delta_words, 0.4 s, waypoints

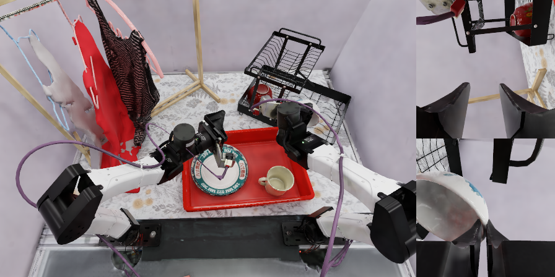R 309 611 488, 39 25 89, 12 -97 22, 6. L 30 619 446, 79 15 59, -16 99 -4, 39. Camera 850, -2 86 52, 100 3 0

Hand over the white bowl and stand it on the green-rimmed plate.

R left 29 up 19 near 41 cw 2 close 6 L right 0 tipaway 0 open 1
